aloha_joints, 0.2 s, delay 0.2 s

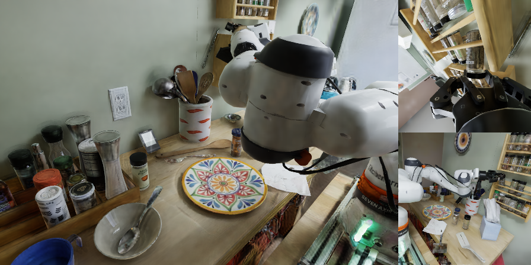R joints -109 -85 83 -138 21 200 87, 630 -200 442, 63 -76 16, 65 64 41, 50. Camera 24 616 467, 64 -62 -46, -69 -73 3
[-1.907, -1.476, 1.448, -2.409, 0.362, 3.488, 1.522, 0.56]

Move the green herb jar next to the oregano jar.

[-1.868, -1.516, 1.408, -2.443, 0.395, 3.447, 1.537, 0.11]
